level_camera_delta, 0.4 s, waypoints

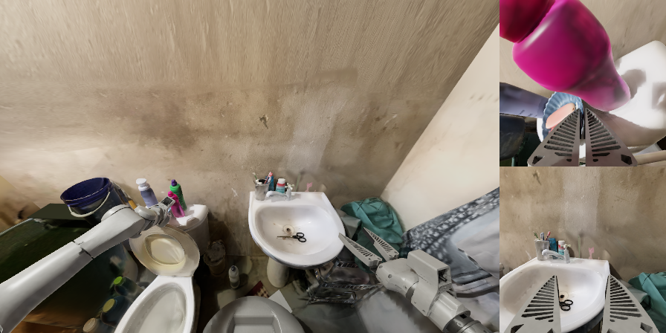R 382 484 292, -19 26 95, 98 0 20, 93. L -457 641 508, -27 71 65, 81 53 -25, 6. Base. Camera 619, 0 54 84, 100 0 0

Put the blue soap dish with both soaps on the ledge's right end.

R500500500500500500501 L504414484502500500494 B500500500
